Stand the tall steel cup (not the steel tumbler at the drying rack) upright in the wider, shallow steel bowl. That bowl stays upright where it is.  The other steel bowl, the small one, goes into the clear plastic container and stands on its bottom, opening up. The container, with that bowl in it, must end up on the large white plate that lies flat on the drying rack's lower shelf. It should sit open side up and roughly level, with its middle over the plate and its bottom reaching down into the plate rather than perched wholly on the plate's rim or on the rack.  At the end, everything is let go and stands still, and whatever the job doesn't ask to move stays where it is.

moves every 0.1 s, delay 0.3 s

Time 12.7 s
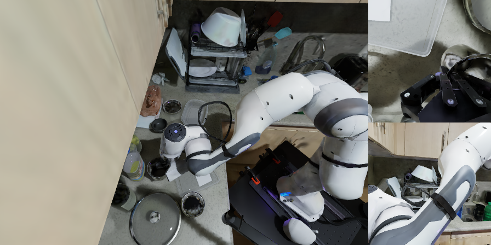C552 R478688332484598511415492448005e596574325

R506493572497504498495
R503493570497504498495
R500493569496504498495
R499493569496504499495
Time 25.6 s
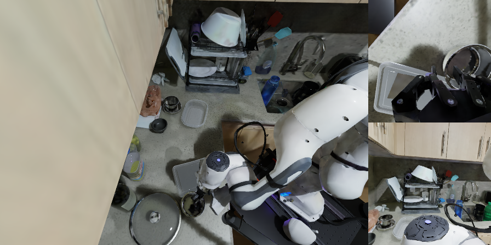C552 R519706295493600494424491435040e611564313

R495507495499501502460
R495506495499501502462
R495506495499501502473
R497506495499501501482
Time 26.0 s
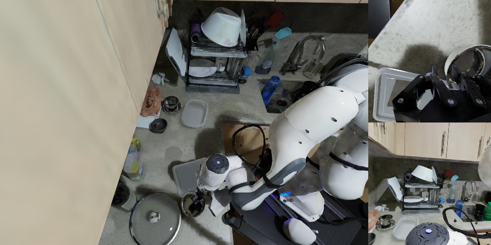C552 R520708295493600494422491438028e608565314

R498505496499501501492
R501505498
R503506500
R504506500
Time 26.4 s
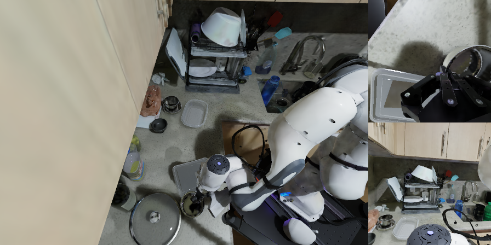C552 R518708293490599494422488438004e608565314

R504506500
R505506500
R505506500
R505506500
R504493500
R504481500
R505459503
R504437505
R503432526501497499497
